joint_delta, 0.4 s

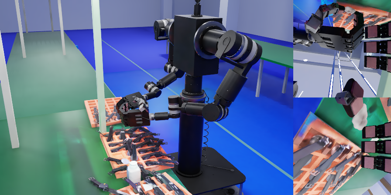R joints 88 -83 -107 -73 -16 -22 -14, 397 -225 75, 34 60 -72, 91 -39 10, 45, tips -26 91 160, -28 139 167, -32 159 141, -33 179 115. L joints 65 98 146 62 75 -28 -14, 418 -60 242, 44 -46 77, -44 64 63, 55, tips -23 -98 159, -25 -153 167, -31 -176 144, -30 -193 115. Camera 940 1680 945, -32 -88 -34, -94 34 0

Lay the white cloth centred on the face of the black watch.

R511555459459517494557499t499500501i501500500m500500500 L505469513526505521487499t500500500i500499500m500499500r500499500
